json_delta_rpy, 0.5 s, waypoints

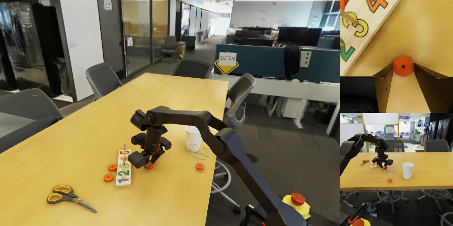R 524 7 17, 19 0 -98, 0 -100 0, 32. Camera 35 457 559, 59 -69 -42, -75 -66 3

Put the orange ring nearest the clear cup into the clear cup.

{"arm": {"position": {"x": -8.4, "y": -5.9, "z": 17.4}, "rotation": {"roll": 0.1, "pitch": 0.2, "yaw": -0.3}, "grip": 0.31}}
